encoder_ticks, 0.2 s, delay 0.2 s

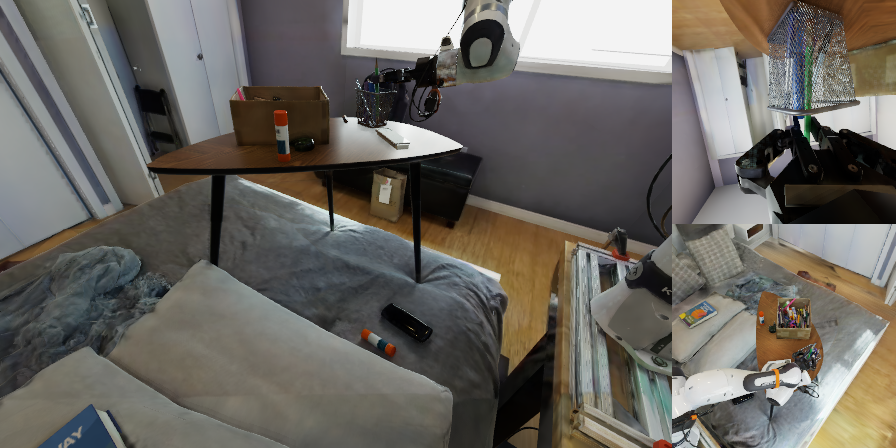R joints -67 23 45 -112 113 147 -134, 714 -243 129, 96 20 -21, -18 98 11, 18. Camera 292 564 241, 46 -67 -58, -81 -58 3
1282,2305,2559,770,3337,3721,521,18

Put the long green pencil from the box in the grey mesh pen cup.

1255,2247,2559,722,3331,3691,549,24
